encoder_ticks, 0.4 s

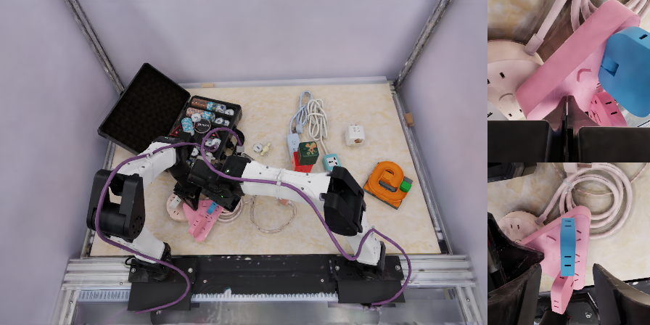R joints 70 120 106 -61 20 98, 188 131 132, 39 12 -91, -46 -83 -31, 54. L joints -14 92 57 -61 18 15, 190 212 70, -18 -29 -94, -44 -83 34, 0. Camera -173 22 982, 49 3 -87, 0 -100 -4
2847,3408,3257,1348,2281,3168,54,1887,3095,2697,1357,2258,2223,0

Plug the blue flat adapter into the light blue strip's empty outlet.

2838,3446,3285,1339,2264,3165,53,1888,3126,2679,1411,2232,2243,0
